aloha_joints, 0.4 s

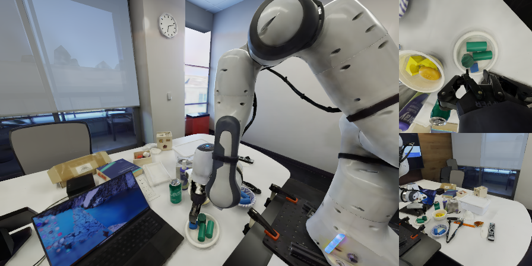R joints 25 41 -1 -142 -2 189 -5, 404 191 67, 8 5 -100, -51 86 0, 48. Camera 87 492 612, 67 -65 -34, -69 -73 3
[0.442, 0.713, -0.013, -2.481, -0.030, 3.295, -0.094, 0.55]

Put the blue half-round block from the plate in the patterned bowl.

[0.457, 0.716, -0.027, -2.471, -0.043, 3.281, -0.088, 0.54]
